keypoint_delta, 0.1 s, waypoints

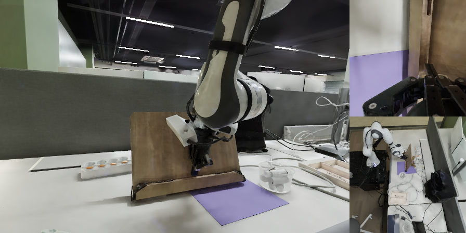R 76 240 539, -10 97 24, -35 -26 90, 0. Camera 311, 1 11 99, 100 -4 0

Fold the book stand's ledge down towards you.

R499515504502501497499499505
